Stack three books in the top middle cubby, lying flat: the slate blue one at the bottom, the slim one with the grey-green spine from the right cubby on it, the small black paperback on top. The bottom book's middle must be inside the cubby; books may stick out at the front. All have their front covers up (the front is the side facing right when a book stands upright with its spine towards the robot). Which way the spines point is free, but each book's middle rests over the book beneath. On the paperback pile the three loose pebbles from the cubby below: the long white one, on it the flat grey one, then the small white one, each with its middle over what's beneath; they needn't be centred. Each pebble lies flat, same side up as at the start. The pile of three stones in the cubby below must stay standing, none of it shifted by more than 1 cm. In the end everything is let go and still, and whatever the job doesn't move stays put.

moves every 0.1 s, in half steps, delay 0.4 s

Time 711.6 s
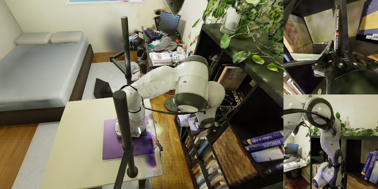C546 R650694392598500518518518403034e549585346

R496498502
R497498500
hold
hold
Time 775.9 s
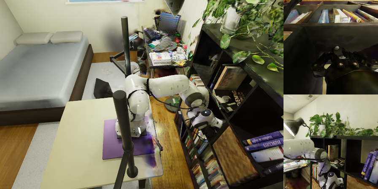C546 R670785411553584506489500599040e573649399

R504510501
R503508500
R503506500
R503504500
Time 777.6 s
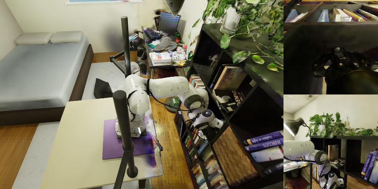C546 R672788411552585506489500599040e572653398

R500498500500502500481
R499498502500502500481
R499498502500502500481
hold
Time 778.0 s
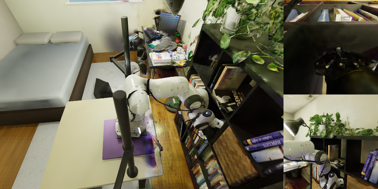C546 R672788411552585506489500599020e573653398

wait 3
R488498499
R480496497
R466488494
R458480493
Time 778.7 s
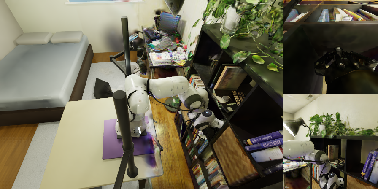C546 R672788411552585506489500599020e572653398

R420452492495512509490
R390424492490526520490
R372388490495534524490
R396398498498526519490
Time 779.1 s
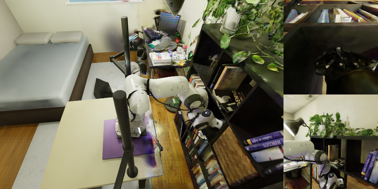C546 R671788411553585506489500599020e572653399

R386388488505526519490
R386380471509524517490
R382366463514522518490
R405392475512514514490
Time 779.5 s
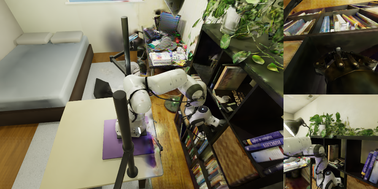C546 R663783410551586499498502600020e572643407

R410378489513504513490
R415366495513494510490
R414348500511482509490
R432378500508482506490
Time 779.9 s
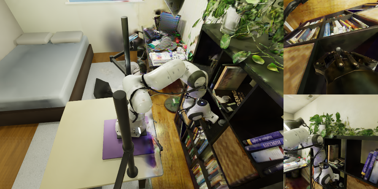C546 R650767408544590496512499599020e570620410

R431366498505476506490
R432360500501470506490
R426346504498464503490
R426328504494462501490
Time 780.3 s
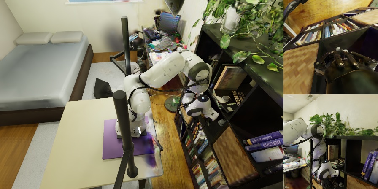C546 R641751406541591500513494599020e566602403

R436366504496470502490
R436364504496470499490
R444358507495470494490
R451344508494470488490
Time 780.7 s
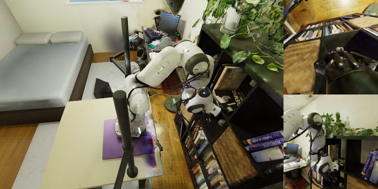C546 R636733405541591504504493600020e558585395

R467330513495474484490
R479324517495478481490
R505328526496480479490
R526338535499482479490
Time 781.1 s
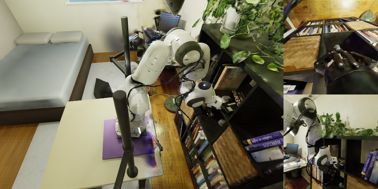C546 R631714406543590508493495600020e543570391

R545374537501486483490
R559406535499488489490
R572432535496488492490
R562454528496488495490
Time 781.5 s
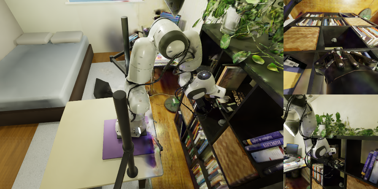C546 R631693408550586510486496599020e528560388

R565482524493490500490
R565506520492490504490
R565520520491490505490
R565524520491490505490
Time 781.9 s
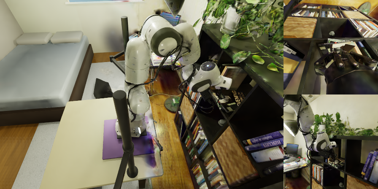C546 R639675414556582513483496598020e520557386

R558522519492490504490
R551516516492490504490
R543510513493490502490
R536506512492490501490
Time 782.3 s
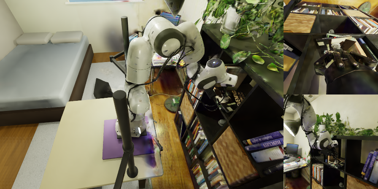C546 R646674416554583513482496598020e523558387

R528508509493490500490
R524512508493490500490
R521516506493490500490
R519514505494490498490
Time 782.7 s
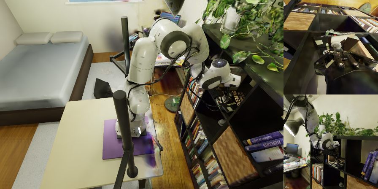C546 R652677418552585512481497598020e529561389

R519510505494492498490
R516504505494492498490
R516498505495492496490
R515496507495492496490
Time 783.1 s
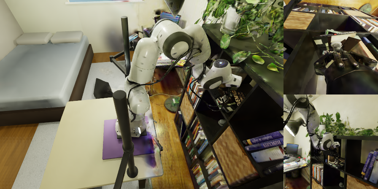C546 R653679418551585512481497598020e531562389

R514496505495492496490
R514496505495492496490
R512498504497492498490
R510500503498494499490
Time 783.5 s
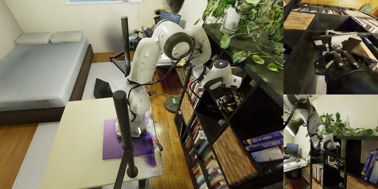C546 R654680418551585512481498598020e533563390

R507502500
hold
hold
hold
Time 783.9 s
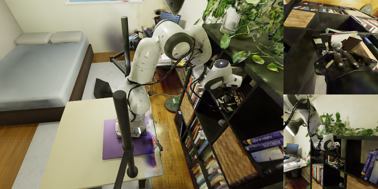C546 R655680419551585512478500598020e533563390

hold
hold
hold
hold
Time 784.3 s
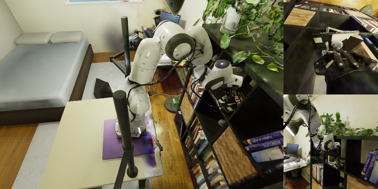C546 R656680419551585512477500597020e534563390

hold
hold
hold
hold
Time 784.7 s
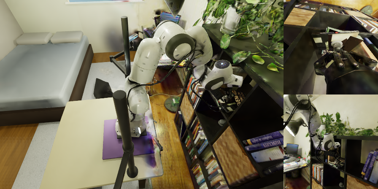C546 R656680419551585512477500597020e534563389

hold
hold
hold
hold
hold
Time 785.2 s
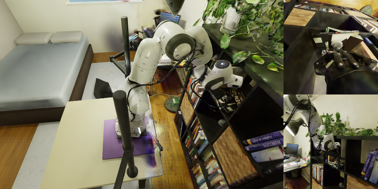C546 R656680419551585512477500597020e534563389

R499500502
R499504502
R499506502
R499508502
R499508502
R499508502
R499508502
R499508502
R499508502
R499508502
R499506502
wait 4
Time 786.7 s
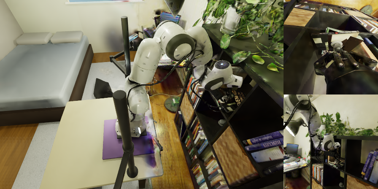C546 R656681419551585513477499597020e534564390

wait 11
R498502499500500500520
R498502499500500500520
R498502499500500500520
R500500500500500500511
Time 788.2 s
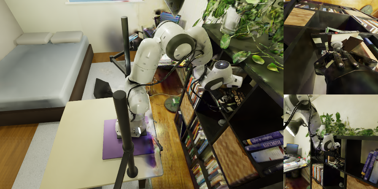C546 R656681419552585513477500597020e535564390

R504494501
R508488503
R508488503
R508488503
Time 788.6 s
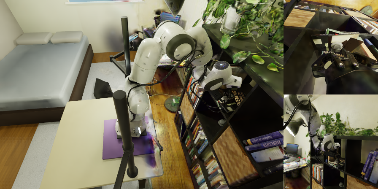C546 R655682419551585512477500597040e535564390

R506488502
R504490501
R502494501
R488482499
R478470496
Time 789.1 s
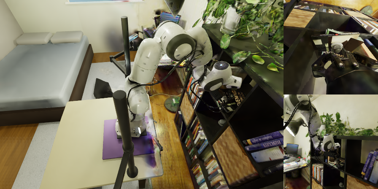C546 R655682419551585512477500597040e535564390

R448468493
R417472489
R396480488
R383482485
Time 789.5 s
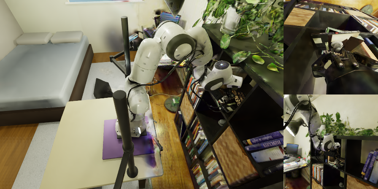C546 R656681419552585513477500597040e535564390

R383482485
R388484485
R411488487
R423488489
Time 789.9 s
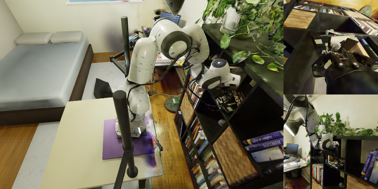C546 R649677419552585513477500597040e528560388

R435490490
R442490491
R447492490
R453492489
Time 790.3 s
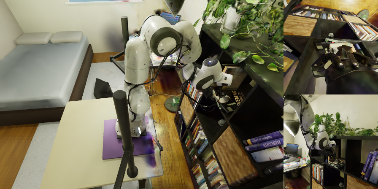C546 R638676417551585513477500597040e519557386

R457492490
R458492493
R459492494
R461492495
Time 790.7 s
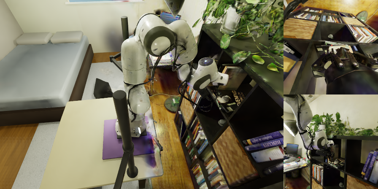C546 R631675417551585513477499597040e514555384

R464492495
R471494495
R476494495
R481496495
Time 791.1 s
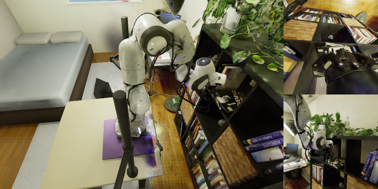C546 R627674416551585513477499597040e510554383

R482496497
R482496497
R485496496
R488496496
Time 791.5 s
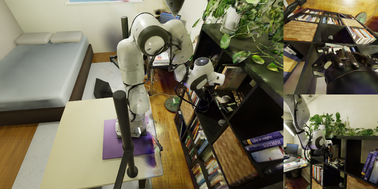C546 R626674416551585513477499597040e508554383

R494496498
hold
hold
hold
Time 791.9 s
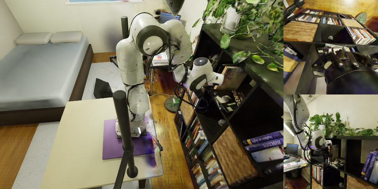C546 R624674416551585513477500597040e507554382

hold
hold
hold
hold
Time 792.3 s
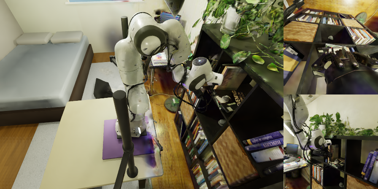C546 R623673415552585513477500597040e506553382

hold
hold
hold
hold
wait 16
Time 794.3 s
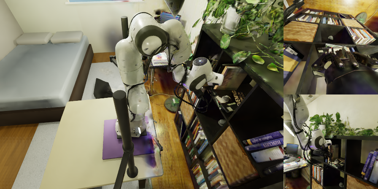C546 R624674416551585513477500597040e506554382

done
